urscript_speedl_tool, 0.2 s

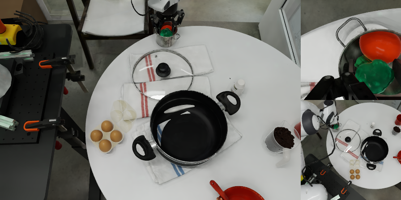R 50 709 695, -2 100 0, 99 2 17, 54. Camera 765, -2 89 46, 100 2 0

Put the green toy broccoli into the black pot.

speedl(in_tool([0.001, 0.000, -0.005, -0.01, -0.02, 0.02]), a=5)
rq_move(216)
